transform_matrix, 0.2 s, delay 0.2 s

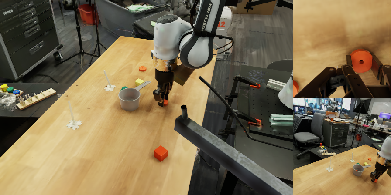R 482 73 13, 0 0 -100, 16 99 0, 36. Camera 280 808 639, 27 -73 -62, -94 -35 0
matrix: -0.987 0.161 0.000 0.482 0.161 0.987 -0.001 0.073 0.000 -0.001 -1.000 0.013; gripper: 0.036

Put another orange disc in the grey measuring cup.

matrix: -0.987 0.163 0.000 0.480 0.163 0.987 0.001 0.072 0.001 0.001 -1.000 0.037; gripper: 0.000
